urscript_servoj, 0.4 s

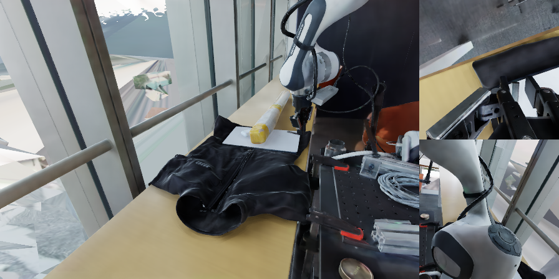R joints -1 33 -31 -128 24 156 -30, 428 -326 43, -6 -10 -99, 33 94 -12, 25. Camera 357 552 408, 47 -78 -42, -87 -48 -9
servoj([-0.0112, 0.5716, -0.5442, -2.2422, 0.4235, 2.7204, -0.5317])
rq_move(182)

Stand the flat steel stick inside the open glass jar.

servoj([-0.0393, 0.5727, -0.5137, -2.2420, 0.4370, 2.7564, -0.5626])
rq_move(183)
